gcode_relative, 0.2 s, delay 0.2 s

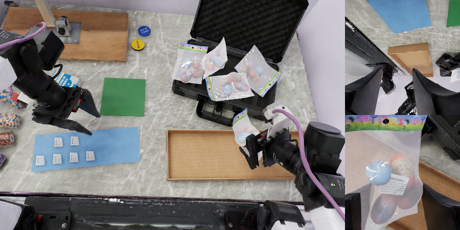R 207 -275 105, 68 34 -64, 48 -88 4, 68. L 231 157 156, -13 -31 -94, 95 -31 -3, 46. Camera 13 4 707, 41 -9 -91, 0 -100 9

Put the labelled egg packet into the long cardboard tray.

T1 G91 G1 X-1.9 Y-27.8 Z-0.4 A-0.2 B-0.4 C-5.1 S61.5
T2 G91 G1 X-1.3 Y9.9 Z-3.5 A1.1 B-0.3 C1.5 S46.4
